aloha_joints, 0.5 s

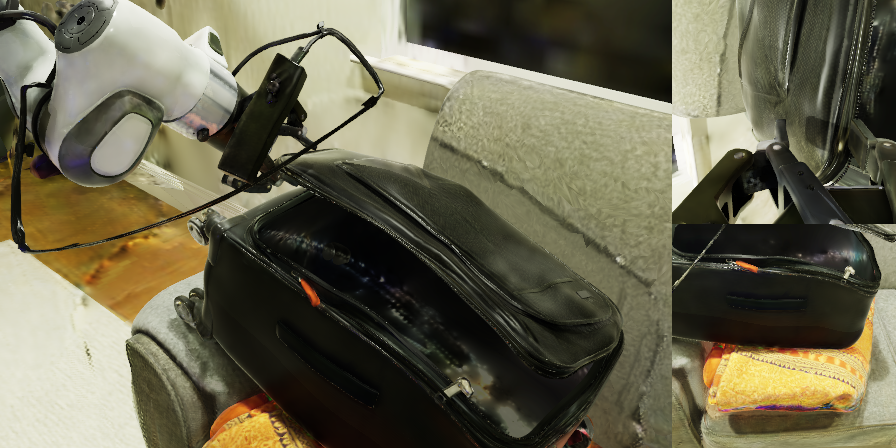R joints 39 18 -22 -132 30 198 -103, 681 127 524, 77 2 -63, -63 -2 -77, 48. Camera 112 -534 907, 61 63 -48, 72 -69 0
[0.689, 0.321, -0.381, -2.296, 0.516, 3.463, -1.795, 0.55]

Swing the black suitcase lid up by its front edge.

[0.772, 0.361, -0.559, -2.043, 0.529, 3.266, -1.834, 0.55]
